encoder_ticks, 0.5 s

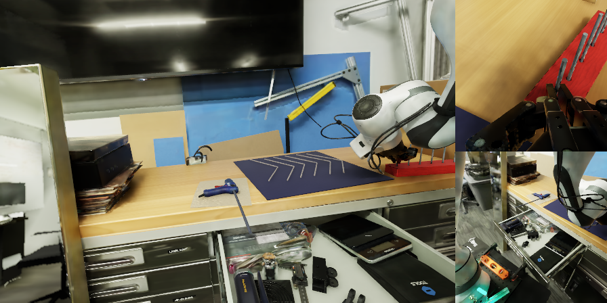R joints -29 26 -2 -113 -99 148 -51, 575 -419 56, 25 -78 -58, -95 -31 0, 6. Camera 73 357 298, 92 -31 -23, -33 -94 -7
1721,2338,2029,758,917,3728,1462,6

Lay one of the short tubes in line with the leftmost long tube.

1717,2307,2033,743,940,3728,1433,0
